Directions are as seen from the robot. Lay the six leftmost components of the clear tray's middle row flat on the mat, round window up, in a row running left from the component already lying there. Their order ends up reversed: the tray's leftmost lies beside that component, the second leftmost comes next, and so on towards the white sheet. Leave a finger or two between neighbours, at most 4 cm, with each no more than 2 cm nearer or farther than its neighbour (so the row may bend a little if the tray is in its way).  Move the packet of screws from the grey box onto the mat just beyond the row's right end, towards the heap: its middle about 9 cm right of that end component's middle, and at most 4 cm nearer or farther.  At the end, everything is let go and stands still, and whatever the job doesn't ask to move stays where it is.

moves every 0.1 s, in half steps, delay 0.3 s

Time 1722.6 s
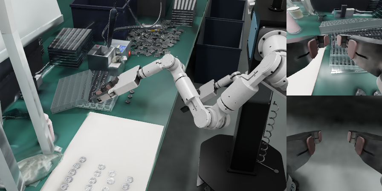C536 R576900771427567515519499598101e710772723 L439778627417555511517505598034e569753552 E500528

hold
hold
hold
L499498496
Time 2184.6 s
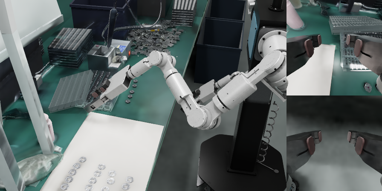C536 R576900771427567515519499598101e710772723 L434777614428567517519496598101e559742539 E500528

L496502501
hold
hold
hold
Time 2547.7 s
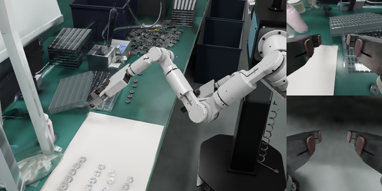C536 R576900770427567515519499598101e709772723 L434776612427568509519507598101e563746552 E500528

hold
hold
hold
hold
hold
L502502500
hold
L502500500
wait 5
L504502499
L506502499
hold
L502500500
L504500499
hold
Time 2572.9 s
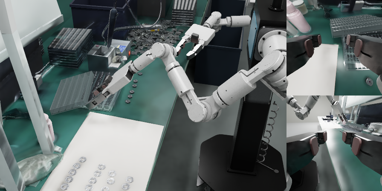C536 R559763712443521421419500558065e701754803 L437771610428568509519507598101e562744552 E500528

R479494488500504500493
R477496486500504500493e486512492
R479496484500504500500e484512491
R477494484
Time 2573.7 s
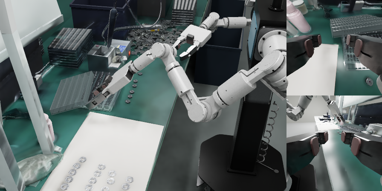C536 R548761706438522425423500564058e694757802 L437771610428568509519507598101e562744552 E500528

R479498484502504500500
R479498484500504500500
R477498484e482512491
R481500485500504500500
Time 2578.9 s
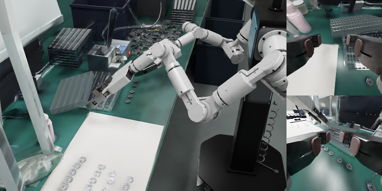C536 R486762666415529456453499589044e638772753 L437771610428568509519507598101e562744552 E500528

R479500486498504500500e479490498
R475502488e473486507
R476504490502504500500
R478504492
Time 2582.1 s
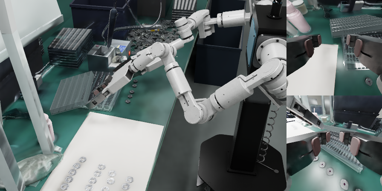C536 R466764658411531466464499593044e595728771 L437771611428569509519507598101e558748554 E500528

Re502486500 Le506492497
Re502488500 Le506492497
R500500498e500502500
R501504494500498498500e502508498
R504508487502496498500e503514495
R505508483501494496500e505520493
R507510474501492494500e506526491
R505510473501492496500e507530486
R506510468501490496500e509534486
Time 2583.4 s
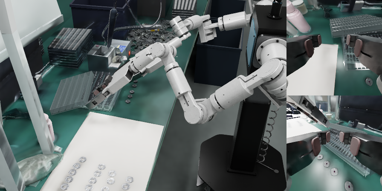C536 R468766649417536457454498589044e597737768 L437771611428569509519507598101e558749554 E500528

R498494480492488500500e519544484
R493492485490490500500e521544482
R491494494490494500500e520542480
R486492503490494502500e523540481
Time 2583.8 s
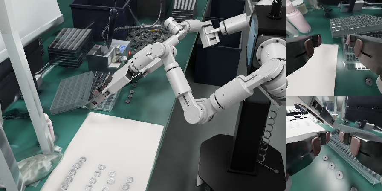C536 R468765643422535448445501583044e601746764 L437771611428569509519507598101e558749554 E500528

R485494507491496504500e523538481
R482498514491498504500e521534484
R485500515492500502500e519530484
R483502520492502502500e515524485
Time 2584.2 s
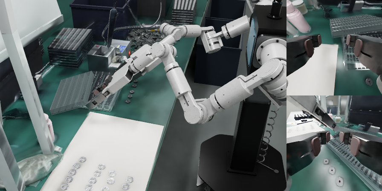C536 R465763643424530442441505580044e605754760 L437771611428569509519507598101e558749554 E500528

R487504515494500501500e514520489
R490504512496500501500e511514492
R495502507e507510495
R499504504e504506497
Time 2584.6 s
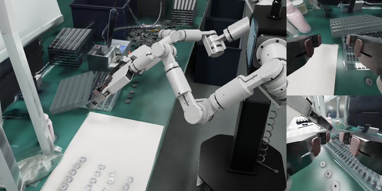C536 R462763647424525440440508580044e609759757 L437771611428569509519507598101e558749554 E500528

hold
hold
hold
hold
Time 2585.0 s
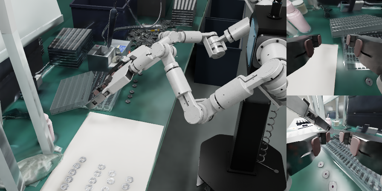C536 R461762647424525440440509580044e610760756 L437771611428569509519507598101e558749554 E500528

R497508496500500500526
R495516497500500500526
R495518497500500500507
R497516496
R497514496
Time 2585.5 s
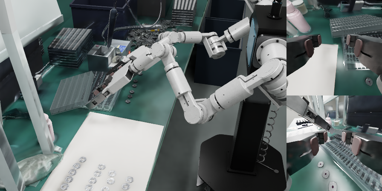C536 R461764647424525440440509580070e610761756 L437771611428569509519507598101e558749554 E500528

R498514498
R500510498
R500508498
R498508498e497496507
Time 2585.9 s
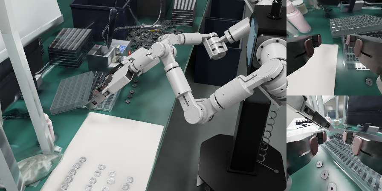C536 R460767647424524440440509580069e610761755 L437771611428569509519507598101e558749554 E500528

R498510498e498496509
R498510500
R498508500
R498508498
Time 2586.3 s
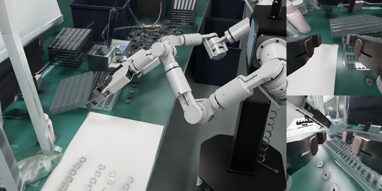C536 R461769645424525440440509579069e611761755 L437771611428569509519507598101e558749554 E500528

R500508498
R500506500
R498506500
R498506498
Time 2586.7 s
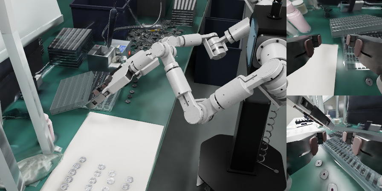C536 R460770646424525440440509580069e610761755 L437771611428569509519507598101e558749554 E500528

R500504498
R500506500
R498506500e498496509
R500508498e496496509
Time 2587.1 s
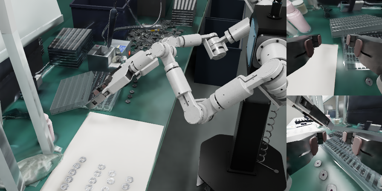C536 R459770646424525440440509580069e610761755 L437771611428569509519507598101e558749554 E500528

R502510498
R498508500
R498506500
hold
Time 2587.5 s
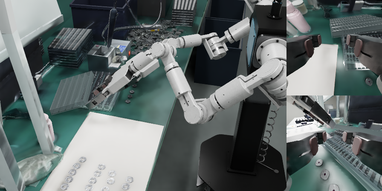C536 R460772645424525440440509579069e610761755 L437771611428569509519507598101e558749554 E500528

hold
hold
hold
R500504502
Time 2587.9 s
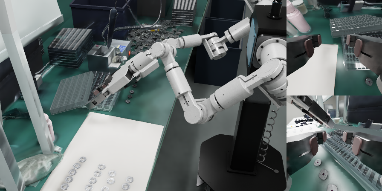C536 R459773645424525440440509580069e610761755 L437771611428569509519507598101e558749554 E500528

R500506502
R500506502
R500504502
R502506500
R502508500
R500504500
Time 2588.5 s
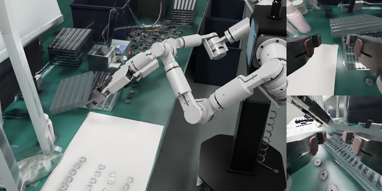C536 R459773645424525440440509579069e611761755 L437771611428569509519507598101e558749554 E500528

hold
hold
hold
hold
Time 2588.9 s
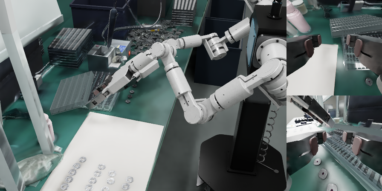C536 R459774646424525440440509580069e611761755 L437771611428569509519507598101e558749554 E500528

R500504500
R498506500
R498506500
R500506500
R500506500
R500506498
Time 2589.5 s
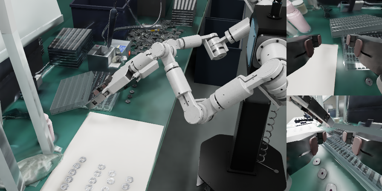C536 R459775646424525440440508580069e611762755 L437771611428569509519507598101e558749554 E500528

hold
hold
hold
hold
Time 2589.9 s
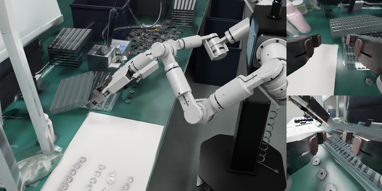C536 R459775646424524440440508580069e611762754 L437771611428569509519507598101e558749554 E500528

R502504500
R502506500
R502506500
R502506500
R500506500
R500506500
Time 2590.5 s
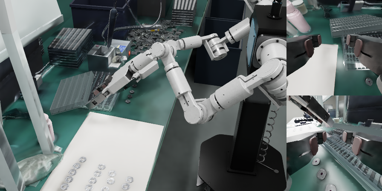C536 R459775646424524440440508580069e611762754 L437771611428569509519507598101e558749554 E500528

R500504500
hold
hold
hold
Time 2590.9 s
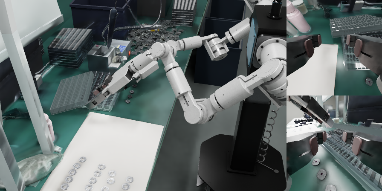C536 R459775646424524440440509580069e612762754 L437771611428569509519507598101e558749554 E500528

R500504502
R502508502
R502506502
R500506502
R500508500
R500506500
R502506500
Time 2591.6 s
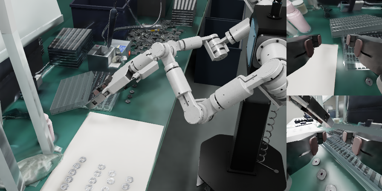C536 R459775646423523440440508580069e612763754 L437771611428569509519507598101e558749554 E500528

R502504500
R500504500
R500504500
R500506502
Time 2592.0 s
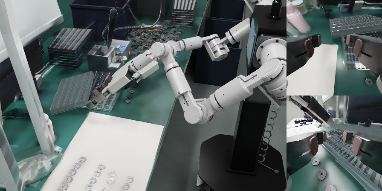C536 R459775646423523440440508580069e612763754 L437771611428569509519507598101e558749554 E500528

R500506502
R502504500
R502504500
hold
R500504500
R500504500
R500504502
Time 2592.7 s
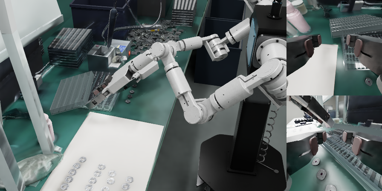C536 R459775646423523440440508580069e612763754 L437771611428569509519507598101e558749554 E500528

R502508502
R502510502
R502510502
R502510502
R502510500
R500508500
R500506500
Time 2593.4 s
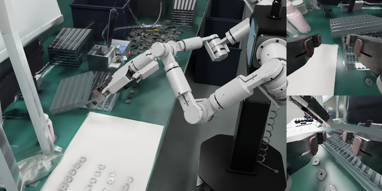C536 R459775646423523440440508580069e613763754 L437771611428569509519507598101e558749554 E500528

R502508502
R502508502
R502506500
R500506500
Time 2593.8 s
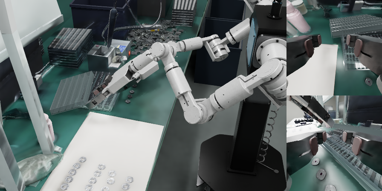C536 R459775646423522440440507580069e613763753 L437771611428569509519507598101e558749554 E500528

R500508502
R502508502
R502506500
R500506500 B500500505
R500508502
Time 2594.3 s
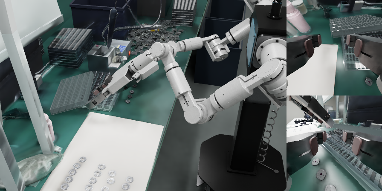C536 R459775646423522440440507580069e613763753 L437771611428569509519507598101e558749554 E500528

R502508502
R502508502
R500506502 L502504498
R500506500 L503510495500500502500
R500508500 L505512495501500504500
R500506502 L507512495
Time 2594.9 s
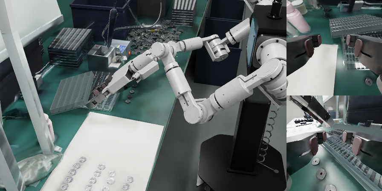C536 R459775646423522440440507580069e613763753 L437770612428568509519507598101e558749554 E500528

R502506502 L504510497
R502508502 L502508500501500504500
R500508502 L504508499
R500506500 L506510499
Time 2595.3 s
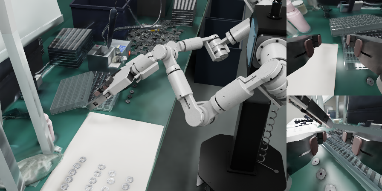C536 R459775646423522440440507580069e613763753 L438772611426567509519507598101e560752553 E500528

R502506500 L502506500500500502500
R502508502 L502508500
R500508502 L502508500
R500506500 L502506500
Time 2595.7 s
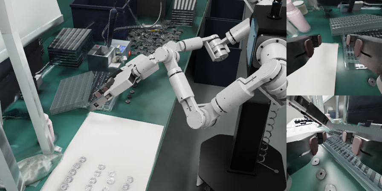C536 R459775646423522440440507580069e613763753 L439773610425565510519507598101e561754552 E500528

R502508500 L500506500
R502508502 L500506500
R500506502 L500506500
R500506500 L498506500
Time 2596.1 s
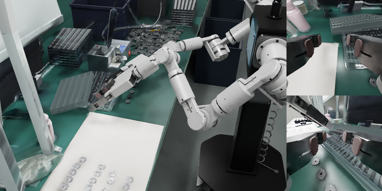C536 R459775646423522440440507580069e613763753 L439774610425565510519507598101e562755551 E500528

R502508500 L498506500
R502508502 L500506500e507510505
R500506502 L500506500e509510504
R500506500 L500506502
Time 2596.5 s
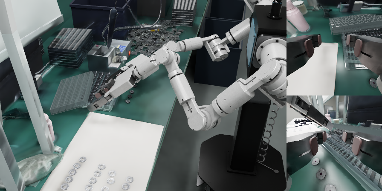C536 R459775646423522440440507580069e613763753 L439775611425565510519507598101e563756551 E500528

R502508500 L500504500
R502508502
R500506502
R500506500
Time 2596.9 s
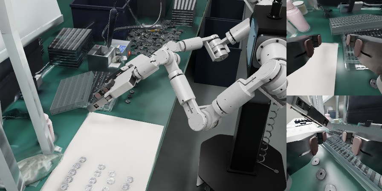C536 R459775646423522440440507580069e613763753 L438775611424564510519507598101e563756552 E500528

R502508500
R502508502
R500506502
R500506500
R502508500
R502506500
R500506502
R500508502
R502508500
R502506500
R500506502 L498502502
R500508502 L497504505
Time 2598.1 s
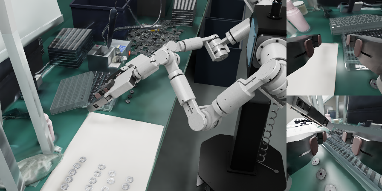C536 R459775646423522440440507580069e613763753 L438775611424564510519507598101e563756552 E500528

R502506500 L497502505
R500506500 L499502504
R500508502 L498502502
R502508502 L496502501
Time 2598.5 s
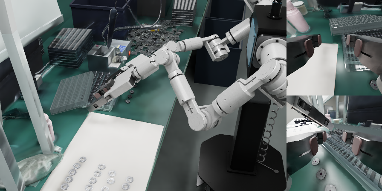C536 R459775646423522440440507580069e613763753 L438775611424564510519507598101e563756552 E500528

R502506500
R500506500
R500508500
R502508502
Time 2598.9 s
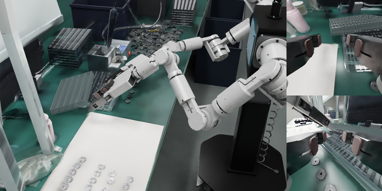C536 R459775646423522440440507580069e613763753 L437775611424564510519507598101e563756552 E500528

R502506502
R500506500
R500508500
R502508502
R500506502
R500508500
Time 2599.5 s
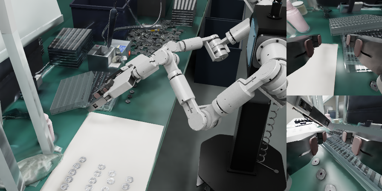C536 R459775646423522440440508580069e613763753 L437775611424564510519507598101e563756552 E500528

R502508502 B500500506
R502506502
R500506502
R500506502
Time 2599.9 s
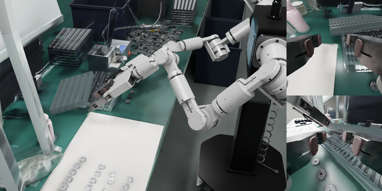C536 R459775646423522440440507580069e613763753 L437775612424564510519507598101e563756552 E500528

R502508502
R502508500 L502502498
R500506500
R500506502 L500502500
R502508500 L498502500
R502508500
R500506502
R500506500
R502508500
R502508502
R500506502
R500506500
R502508500
R502508502
R500506502
R500506500
R502506500
R502508502
R500508502 L498502500
R500506500 L496504503
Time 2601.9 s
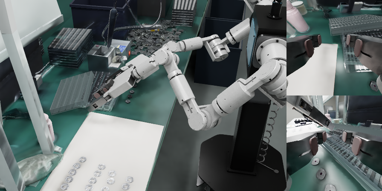C536 R459775646423522440440507580069e613763753 L437775612424564510519507598101e563756552 E500528

R502506500
R500506502
R500508502 L498502500
R502508500
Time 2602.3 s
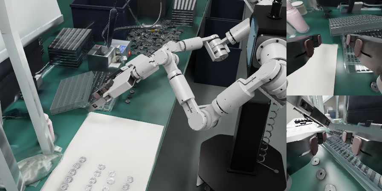C536 R459775646423522440440507580069e613763753 L437776612424564510519507598101e563756552 E500528

R502506500
R500506502
R502508502
R502508500
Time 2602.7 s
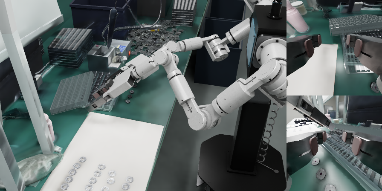C536 R459775646423522440440507580069e613763753 L437776612424564510519507598101e563756552 E500528

R500506500
R500506502
R502508502
R502508500
R500506500
R500506502
R502508502
R502508500
R500506500
R500506502 L502500502
R502508502 B500500505
R500506502 L502500500
R500506502
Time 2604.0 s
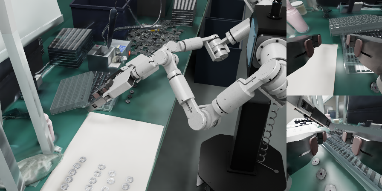C536 R459775646423522440440508580069e613763753 L437776612424564510519507598101e563756552 E500528

R502508502
R500506500
R500506500
R502506502
R500508502
R500506500
R502506500
R502508502
R500506502 B500500506
